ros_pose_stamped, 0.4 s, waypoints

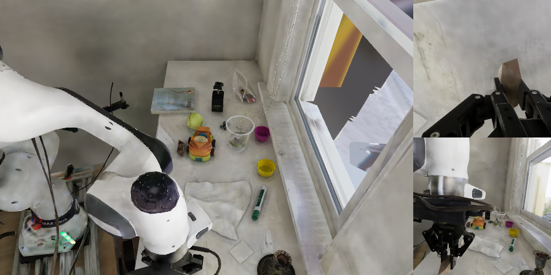R 309 -352 52, 2 1 -100, -89 45 -2, 21. Camera 300 -603 742, 22 67 -71, 95 -32 0
pose: {position: {x: 0.3092, y: -0.3515, z: 0.0517}, orientation: {x: -0.526, y: 0.851, z: -0.002, w: 0.011}}
gripper: {position: 0.0206}

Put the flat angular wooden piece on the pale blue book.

pose: {position: {x: 0.3322, y: -0.1828, z: 0.0693}, orientation: {x: -0.521, y: 0.853, z: 0.000, w: -0.002}}
gripper: {position: 0.0002}
